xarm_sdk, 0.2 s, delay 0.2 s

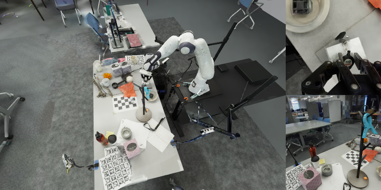R 496 -289 76, 17 22 -96, 79 -61 0, 31. Camera 811 676 1298, -15 -53 -83, -96 28 0
arm.set_servo_cartesian([495.8, -288.9, 76.5, 179.8, -16.0, 52.3])
arm.set_gripper_position(300)

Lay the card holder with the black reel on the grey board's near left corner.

arm.set_servo_cartesian([499.5, -318.1, 57.3, 180.2, -16.2, 49.1])
arm.set_gripper_position(0)
